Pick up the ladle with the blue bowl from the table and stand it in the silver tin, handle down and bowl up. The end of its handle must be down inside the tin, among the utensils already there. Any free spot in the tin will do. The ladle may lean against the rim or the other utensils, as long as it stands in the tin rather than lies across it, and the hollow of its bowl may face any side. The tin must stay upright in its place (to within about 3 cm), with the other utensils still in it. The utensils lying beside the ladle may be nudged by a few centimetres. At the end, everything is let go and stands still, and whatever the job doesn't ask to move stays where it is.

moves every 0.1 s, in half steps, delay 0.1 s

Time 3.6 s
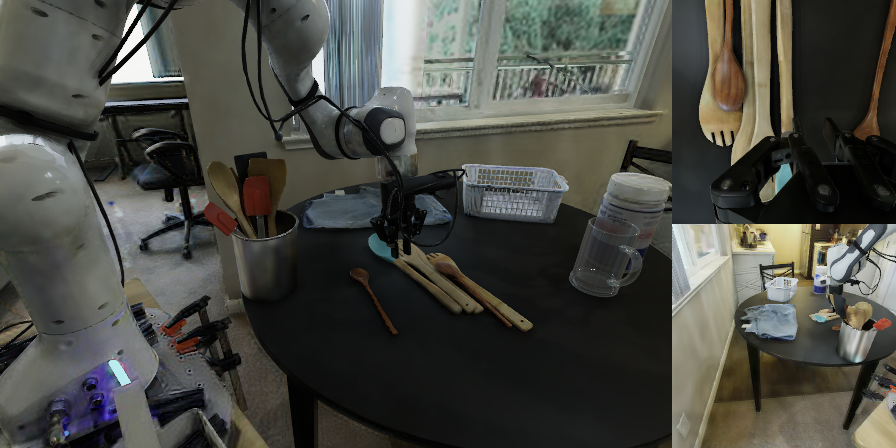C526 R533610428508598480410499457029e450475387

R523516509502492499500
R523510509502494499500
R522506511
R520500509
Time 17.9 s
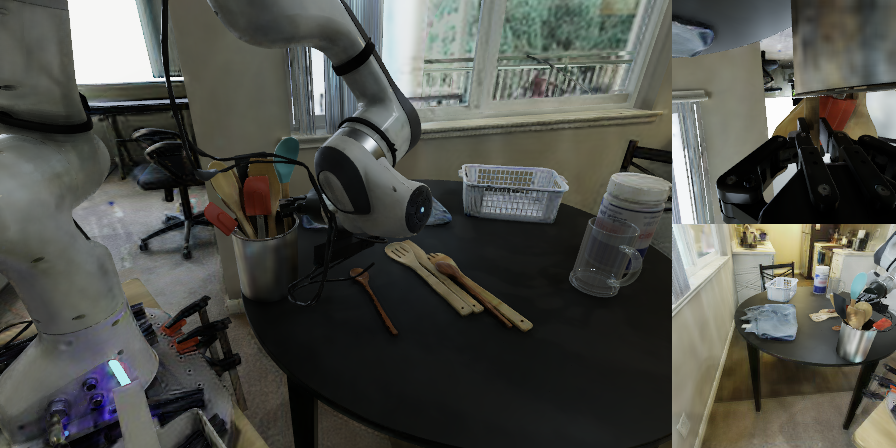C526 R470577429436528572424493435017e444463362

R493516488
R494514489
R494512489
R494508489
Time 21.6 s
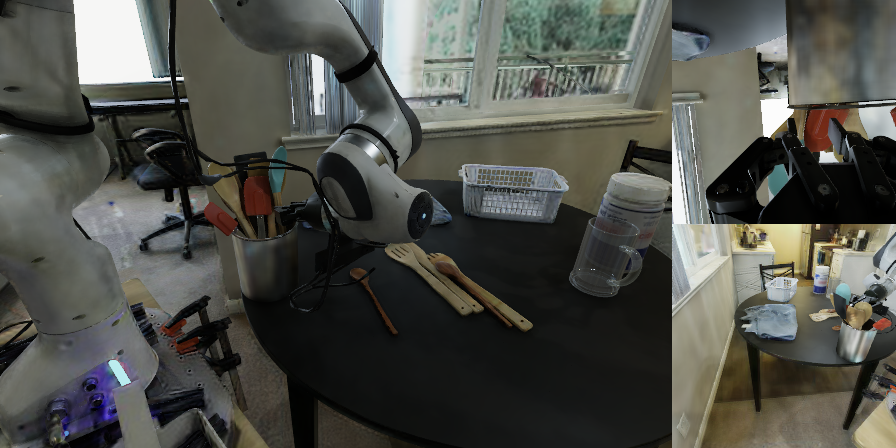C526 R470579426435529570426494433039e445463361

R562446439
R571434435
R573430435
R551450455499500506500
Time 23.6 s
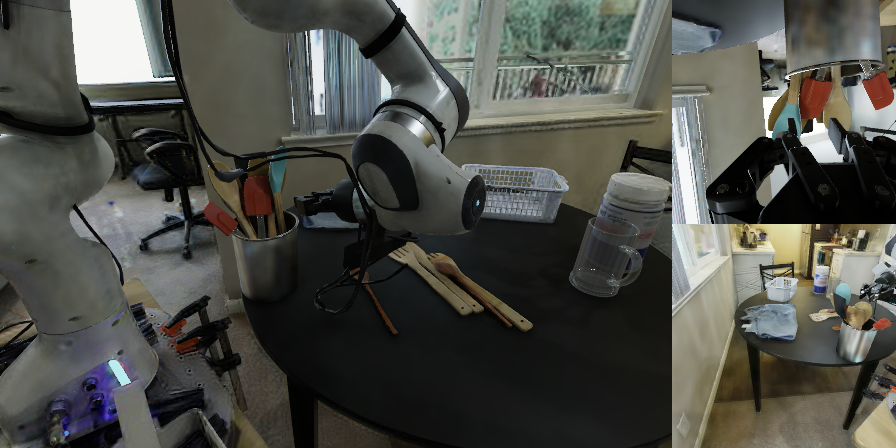C526 R482568414435528570426493434039e445463357

hold
hold
hold
hold
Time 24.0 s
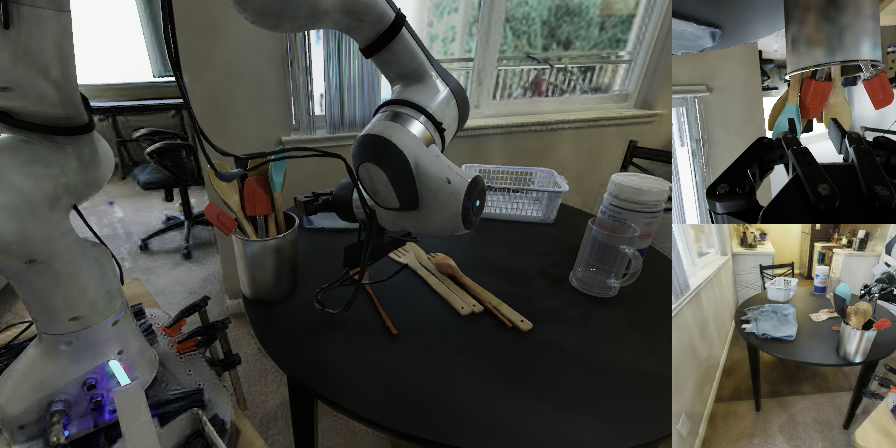C526 R482568414435528570426493434039e445463357

hold
hold
hold
hold
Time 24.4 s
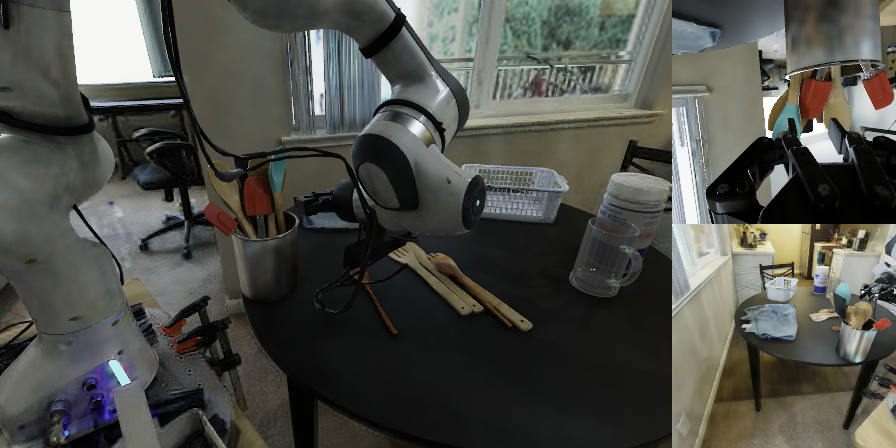C526 R482568414435528570426493434039e445463357

hold
hold
hold
R496502498
R496502498
R496502498
R497502500
R497500500
done
